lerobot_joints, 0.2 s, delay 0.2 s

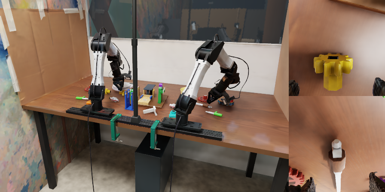R joints -32 120 83 -61 -28 76, 343 -371 58, 13 46 -88, -94 34 4, 47. L joints 8 109 73 -52 15 82, 352 262 65, 7 -24 -97, -96 -28 0, 72. Camera -982 -405 575, 88 32 -36, 34 -94 0
{"right_j1.pos": -31.9, "right_j2.pos": 120.1, "right_j3.pos": 83.4, "right_j4.pos": -61.0, "right_j5.pos": -27.8, "right_j6.pos": 76.1, "right_grip.pos": 50, "left_j1.pos": 8.4, "left_j2.pos": 108.9, "left_j3.pos": 73.2, "left_j4.pos": -52.2, "left_j5.pos": 14.8, "left_j6.pos": 82.0, "left_grip.pos": 77}

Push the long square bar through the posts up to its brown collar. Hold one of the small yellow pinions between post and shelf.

{"right_j1.pos": -30.6, "right_j2.pos": 121.3, "right_j3.pos": 81.3, "right_j4.pos": -57.2, "right_j5.pos": -28.2, "right_j6.pos": 78.0, "right_grip.pos": 50, "left_j1.pos": 7.6, "left_j2.pos": 111.0, "left_j3.pos": 73.3, "left_j4.pos": -51.0, "left_j5.pos": 14.7, "left_j6.pos": 81.7, "left_grip.pos": 76}
